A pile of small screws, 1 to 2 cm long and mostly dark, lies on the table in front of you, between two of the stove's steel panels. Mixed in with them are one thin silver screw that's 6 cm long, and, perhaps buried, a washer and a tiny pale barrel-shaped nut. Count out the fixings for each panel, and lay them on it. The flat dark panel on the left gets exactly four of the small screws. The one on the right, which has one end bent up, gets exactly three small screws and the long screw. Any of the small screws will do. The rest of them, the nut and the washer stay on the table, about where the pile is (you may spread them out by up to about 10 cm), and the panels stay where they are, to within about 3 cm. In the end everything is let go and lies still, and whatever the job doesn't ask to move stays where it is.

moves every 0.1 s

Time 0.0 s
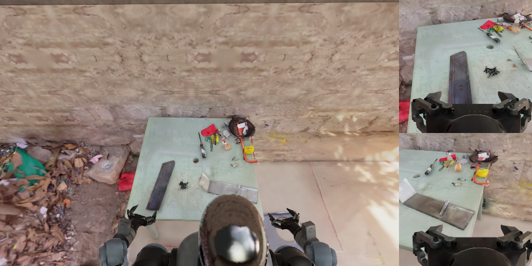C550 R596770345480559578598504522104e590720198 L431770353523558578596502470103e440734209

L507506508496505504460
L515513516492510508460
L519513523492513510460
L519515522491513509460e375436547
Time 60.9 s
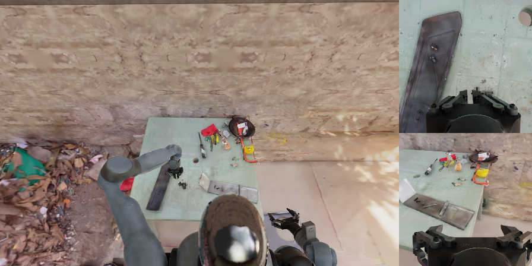C550 R596770345480559578598504522104e590720198 L463803408499600502600501505010e415677349

L509506494499497499500
L505505496499497500500
L506504497499498499500
L507505497499498499500e497514498
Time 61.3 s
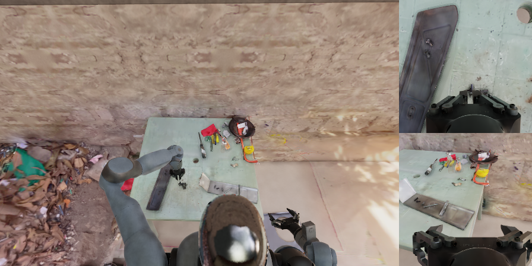C550 R596770345480559578598504522104e590720198 L465804406500600501600500508010e415679349

L506505498499497500500e496517497
L504504498
L501502499
hold
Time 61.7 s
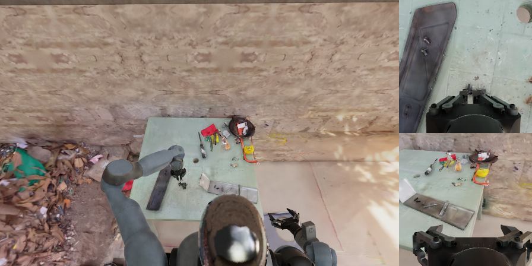C550 R596770345480559578598504522104e590720198 L467805406500600500599500510010e415683349

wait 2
L500508502
L500515504
L499517503
L499514501e499518497
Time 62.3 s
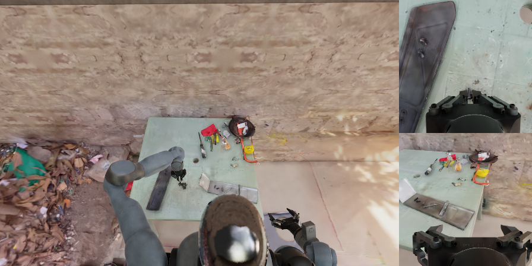C550 R596770345480559578598504522104e590720198 L467810407500600500599500511010e416686349

L499511500e496518496
L501510499
L499507500
L500504500
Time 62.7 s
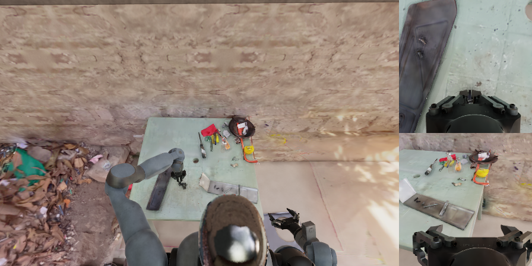C550 R596770345480559578598504522104e590720198 L466813407500600500599500511010e416691348

L501502500500501500491
L501502500500501500491
L501502499e498504498
Le498504498
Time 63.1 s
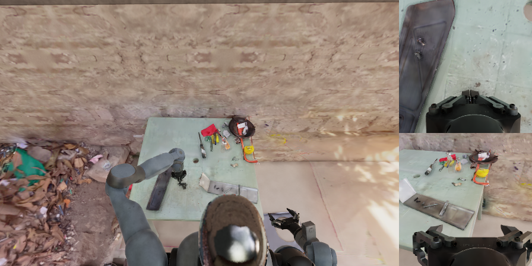C550 R596770345480559578598504522104e590720198 L467814408500600500599500510002e416692348

L500501498
L499501498
L499498499
L499495499
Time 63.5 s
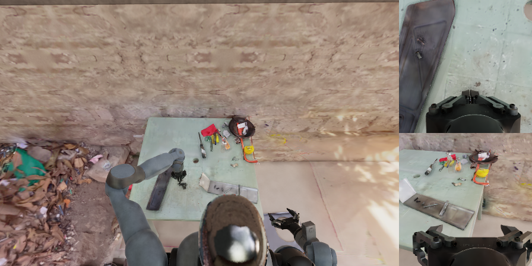C550 R596770345480559578598504522104e590720198 L467814407500600500599500510002e415691348

L496485501502508500499
L493476504503516501499
L480468509504519501499
L470466512504520501499
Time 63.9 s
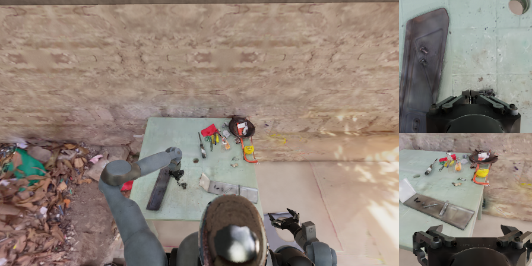C550 R596770345480559578598504522104e590720198 L464807407501600502600499492002e413683348

L471474512503512503499e523432508
L486487507502503503499e512474503
hold
L501499501
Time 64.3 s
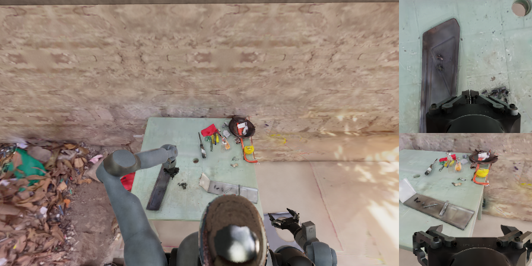C550 R596770345480559578598504522104e590720198 L456801409498600505598503482002e419666350

L502498502
L502498502
L501498502
L502499502
L501499501
hold
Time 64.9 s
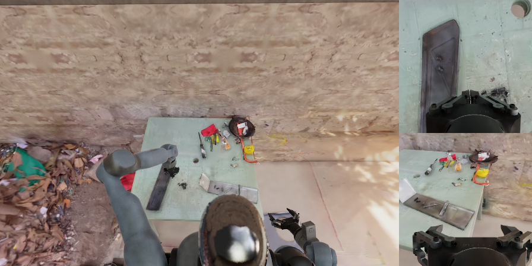C550 R596770345480559578598504522104e590720198 L456801410498600505598503482002e419665350

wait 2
L492503504501508500499
L484506507501515501499
L477508506501517503499e512490504
L477506508502517503499
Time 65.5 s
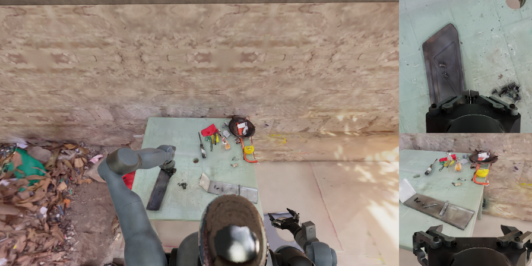C550 R596770345480559578598504522104e590720198 L451803412498600508592505462002e422663351

L478508508502517502499
L479511507502517501499
L481515505501516501499e514498506
L482518503501516502499e520498508
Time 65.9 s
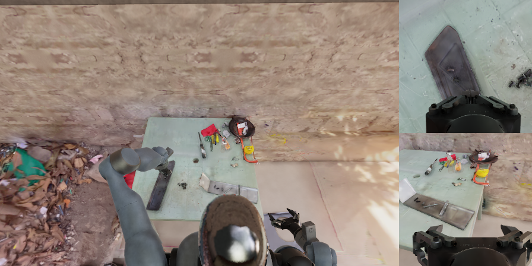C550 R596770345480559578598504522104e590720198 L444808414499599511580507440002e423663351

L485514505502512503499
L489512503501506502499
L494510499499503501514
L497505499499501500509e514498505
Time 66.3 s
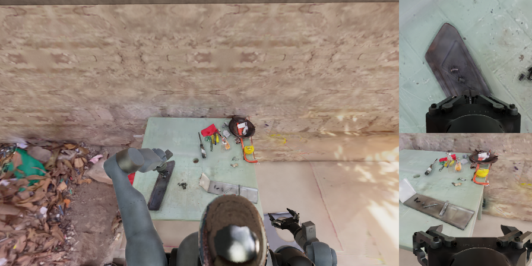C550 R596770345480559578598504522104e590720198 L441812415499599512574509434007e426664353

L498498500500500500506e515492504
L497492500
L500481499
L503474497
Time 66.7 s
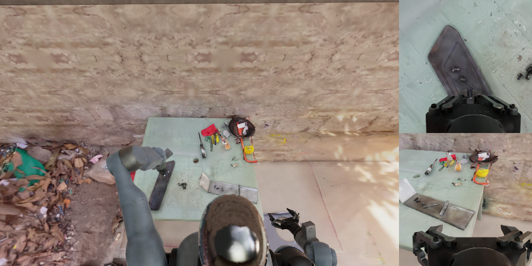C550 R596770345480559578598504522104e590720198 L441807416499599513574510433010e429660354

L502482498
L500495498e506493500
L498502495e506498502
L499500498
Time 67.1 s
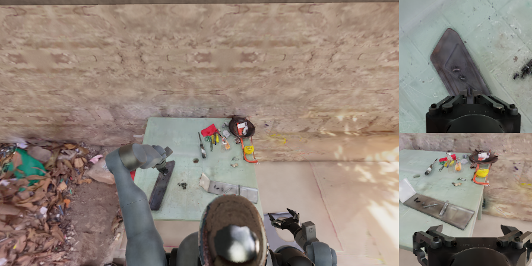C550 R596770345480559578598504522104e590720198 L441804415499599512574509433010e430656353

hold
hold
hold
L510501493498508500500
L521502487496516501500
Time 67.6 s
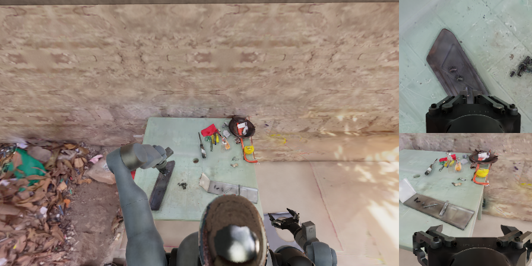C550 R596770345480559578598504522104e590720198 L444804413499599510569508428010e432656353

L527501485496519501500
L526501486496518501500
L513501491498510500500
L513501493498510500500
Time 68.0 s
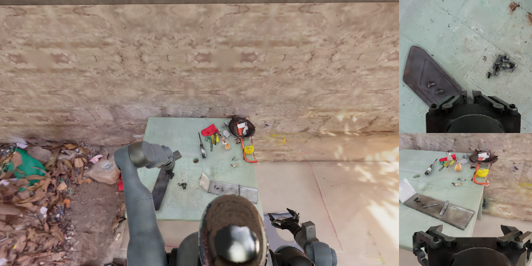C550 R596770345480559578598504522104e590720198 L452805409500600506552505415010e438654355

L513501492498512501500
L517500492498512500500
L509500494498506500500
L506500496499505500500
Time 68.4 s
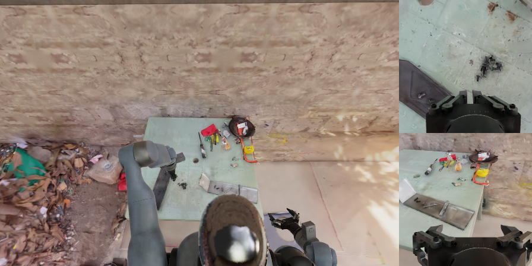C550 R596770345480559578598504522104e590720198 L457805406501600503540502409010e441654356

L507501497499506501500
L508501496499506501500
L507501497499505500500e495504500
L505502496499504500500e491505500
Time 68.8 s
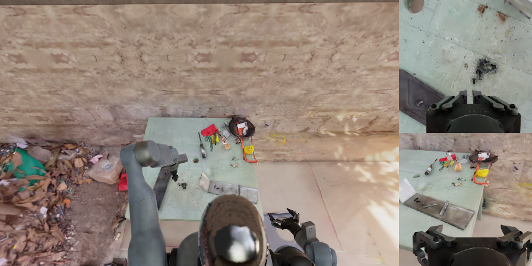C550 R596770345480559578598504522104e590720198 L460805405500600502533502406010e442654356

L506503496499503500500
L507503496499504500500
L506502496499504500500
L504502497
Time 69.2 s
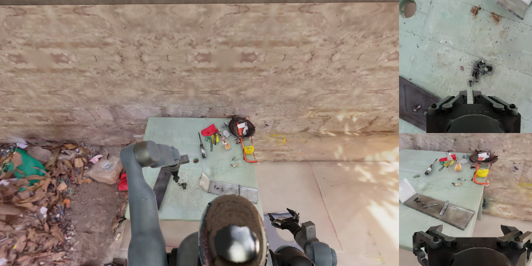C550 R596770345480559578598504522104e590720198 L462805404500600501529501404010e442655356

L502501498e496503500
Le496503500
hold
hold
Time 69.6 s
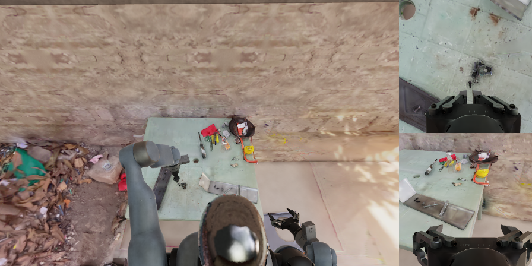C550 R596770345480559578598504522104e590720198 L462805404500600501528501404010e442656356

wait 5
L502508500
L503515500
L502517500
L501513503
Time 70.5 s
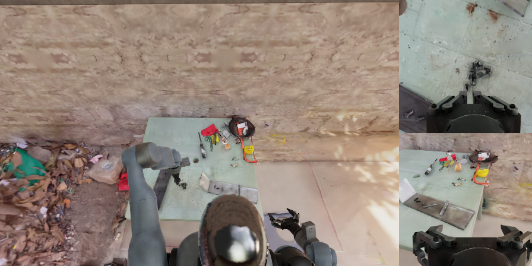C550 R596770345480559578598504522104e590720198 L462811402500600500528500404010e442659357

L501510504e494512502
L501508503e493511501
L501506502
L499504503
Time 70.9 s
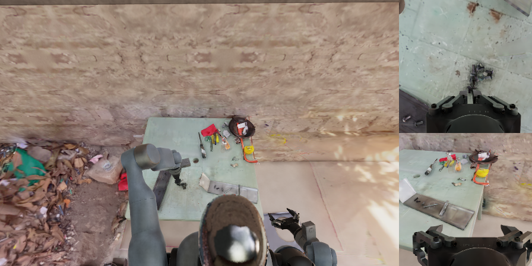C550 R596770345480559578598504522104e590720198 L463813403500600500528500404010e441662358

L499503502500500500490
L499503501500500500491
L499503500500501500495
L499503500
